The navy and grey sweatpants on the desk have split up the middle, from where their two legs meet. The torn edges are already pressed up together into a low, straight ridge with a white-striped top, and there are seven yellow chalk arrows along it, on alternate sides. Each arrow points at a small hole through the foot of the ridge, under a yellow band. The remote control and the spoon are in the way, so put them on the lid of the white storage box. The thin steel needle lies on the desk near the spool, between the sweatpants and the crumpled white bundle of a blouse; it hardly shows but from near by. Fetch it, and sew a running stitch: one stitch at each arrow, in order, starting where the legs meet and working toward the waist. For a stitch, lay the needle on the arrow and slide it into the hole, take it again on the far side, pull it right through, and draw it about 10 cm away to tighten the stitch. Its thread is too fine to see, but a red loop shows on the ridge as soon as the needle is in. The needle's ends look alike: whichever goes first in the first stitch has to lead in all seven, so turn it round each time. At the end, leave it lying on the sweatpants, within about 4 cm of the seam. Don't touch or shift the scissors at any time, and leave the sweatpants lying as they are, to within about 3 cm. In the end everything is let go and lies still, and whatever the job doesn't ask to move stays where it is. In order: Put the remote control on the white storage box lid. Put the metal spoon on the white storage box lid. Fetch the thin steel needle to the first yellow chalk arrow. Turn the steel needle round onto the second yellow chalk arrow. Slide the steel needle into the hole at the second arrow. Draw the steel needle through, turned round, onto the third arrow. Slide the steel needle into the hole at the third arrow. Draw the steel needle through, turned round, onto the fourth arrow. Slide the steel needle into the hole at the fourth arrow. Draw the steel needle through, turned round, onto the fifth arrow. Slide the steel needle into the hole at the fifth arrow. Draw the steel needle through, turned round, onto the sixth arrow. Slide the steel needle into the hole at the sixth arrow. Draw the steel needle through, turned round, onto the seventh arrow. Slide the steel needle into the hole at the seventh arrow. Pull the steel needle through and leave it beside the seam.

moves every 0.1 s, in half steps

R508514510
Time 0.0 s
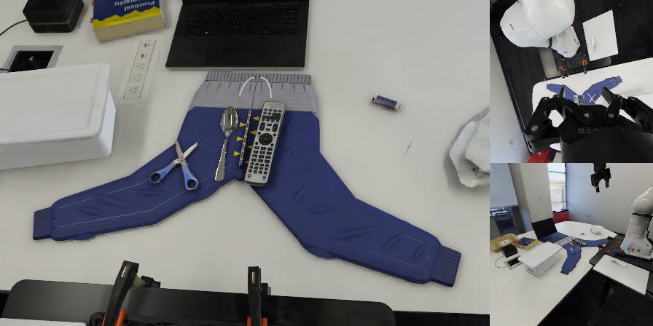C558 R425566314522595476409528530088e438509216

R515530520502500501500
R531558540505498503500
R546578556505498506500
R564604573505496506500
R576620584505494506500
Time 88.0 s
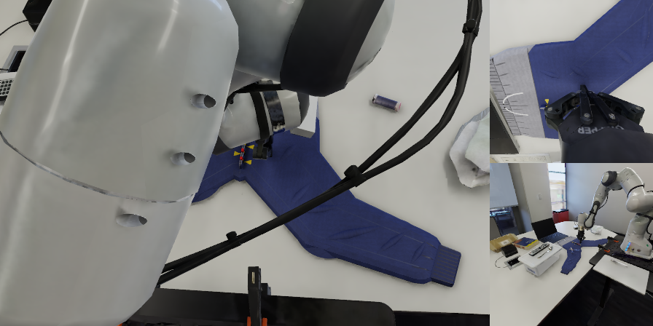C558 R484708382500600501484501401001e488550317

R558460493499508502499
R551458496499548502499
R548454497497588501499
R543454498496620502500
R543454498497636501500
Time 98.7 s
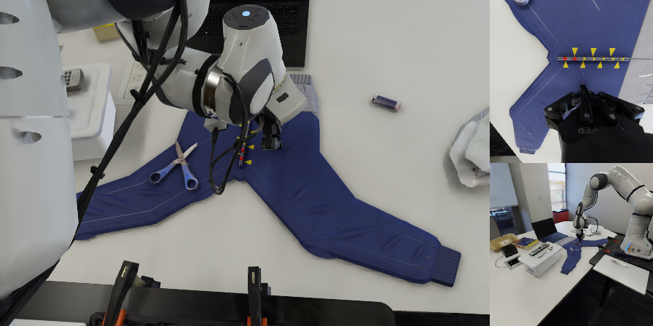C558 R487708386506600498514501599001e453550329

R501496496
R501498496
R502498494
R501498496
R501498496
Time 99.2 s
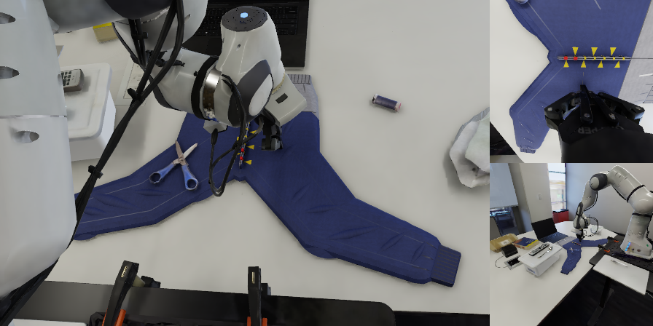C558 R488708386507600499514500599001e453550329

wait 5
R496498502
R498498503
R495498504
R494498505
R487498505
R481498506
R472498510
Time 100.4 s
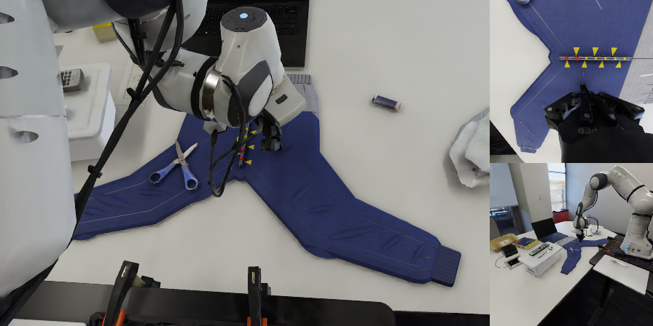C558 R487708385507600498514501599001e452550329

R464498510
R460498509
R458498508
R467498506
R472498505
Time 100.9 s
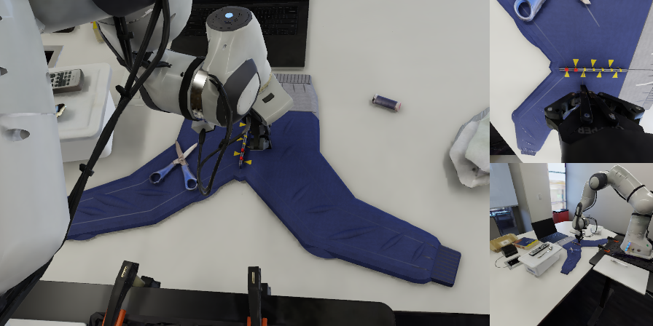C558 R481708386507600499513501599001e450550329

R482498505
R489498502
R493498503
R493498503
R493498503
R493498503
R493498503
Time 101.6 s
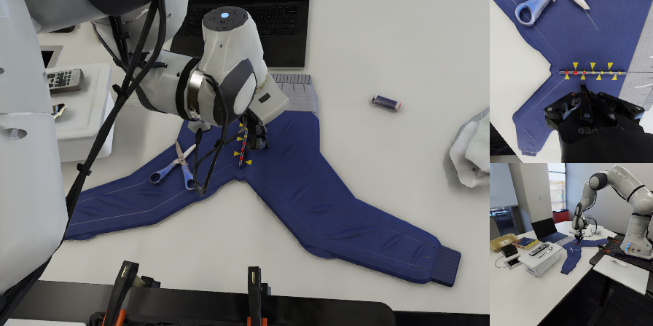C558 R480708386507600499514501599001e449550329

R496498502
R496498502
hold
hold
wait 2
R497500501
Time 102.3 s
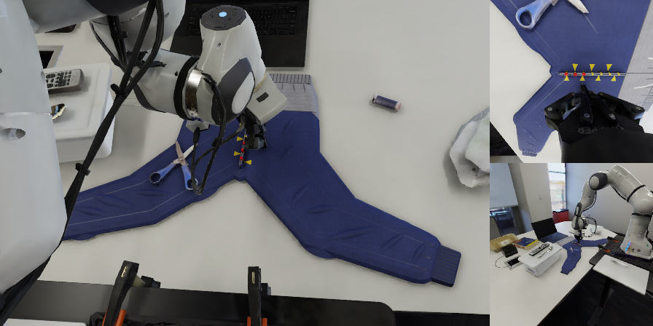C558 R479708387507600499514501599001e448549329

R492500502
R483500503
R478500504
R475500505
R475500505
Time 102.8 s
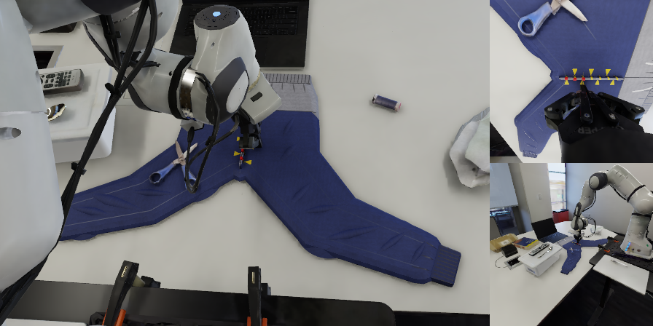C558 R476708387506600498514501599001e447549328

R482500502
R490500500
hold
hold
R504500498500500500514
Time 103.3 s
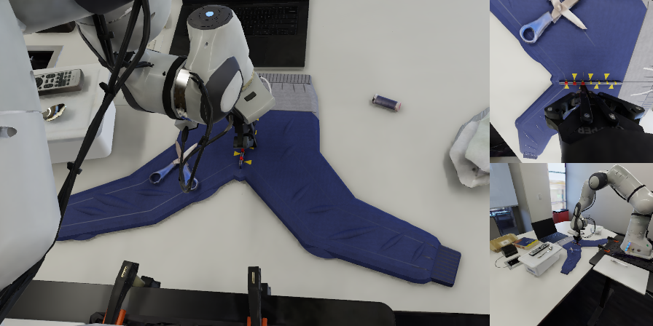C558 R474708388506600499514501599002e445549328

R503500499500500500511
R503500499500500500509
hold
hold
hold
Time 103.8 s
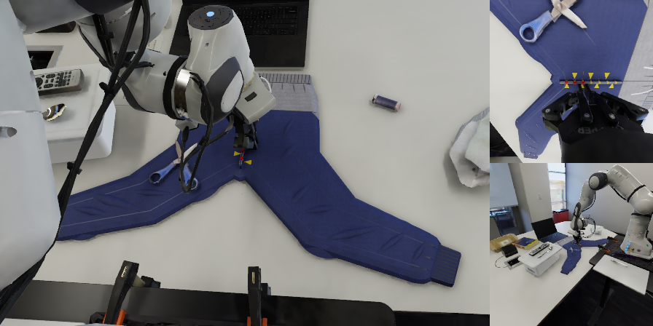C558 R474708388506600499514501599012e446549328

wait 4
R503486499
R503470499501500503500
R501458498501500506500
R499452497502500508500
R484460499502498508500
R470472499500498510500
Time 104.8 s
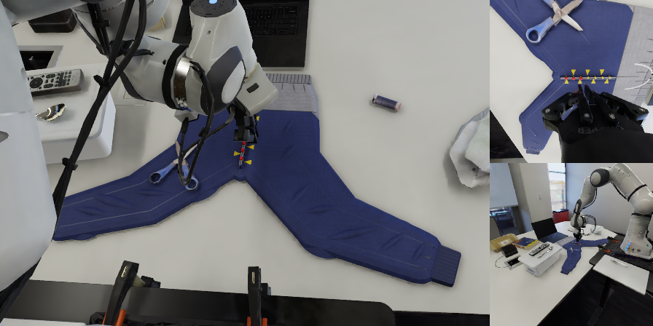C558 R475701388504600499515500599012e446544326

R450486502502498508500
R436498505502498508500
R443508505501498506500
R455514506
R475522505
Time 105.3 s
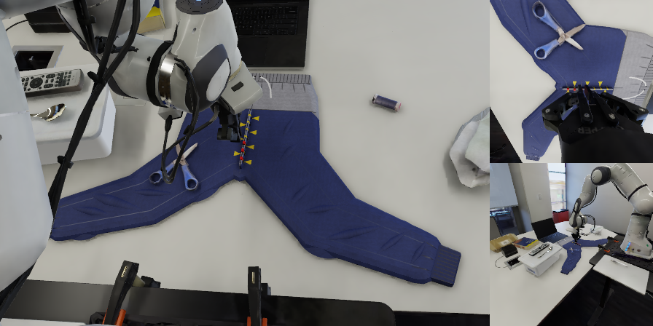C558 R466700388500600499514501599012e445543325

R488532504
R498538503
R501542506
R500540510
R501538516
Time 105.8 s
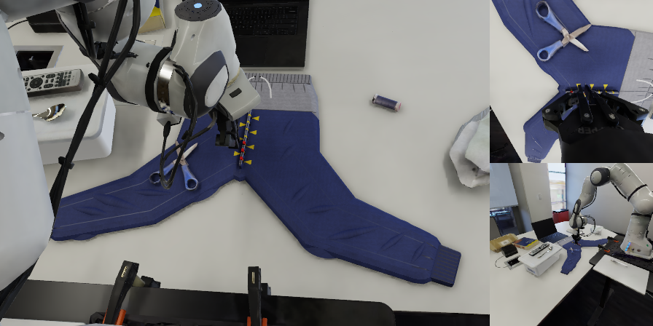C558 R465703386500600497514503599012e445544326

R501534523
R502530526506500499500
R502528526507500500500
R502528526507500500500
R500526524507502500500
